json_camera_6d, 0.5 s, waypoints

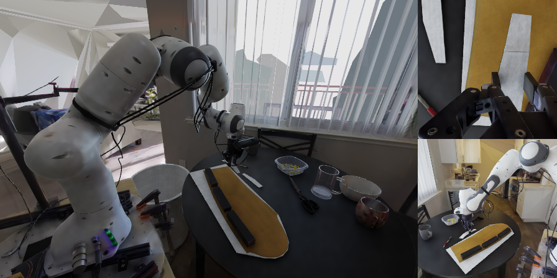R 131 141 961, -4 92 40, -86 17 -47, 33. Camera 627, 0 -92 -39
{"arm": {"position": [0.131, 0.141, 0.961], "rotation": [0.504, 0.361, -0.785, -0.863, 0.172, -0.475], "gripper": 0.033}}

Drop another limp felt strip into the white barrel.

{"arm": {"position": [-0.049, 0.096, 1.045], "rotation": [0.489, 0.347, -0.800, -0.872, 0.189, -0.451], "gripper": 0.000}}
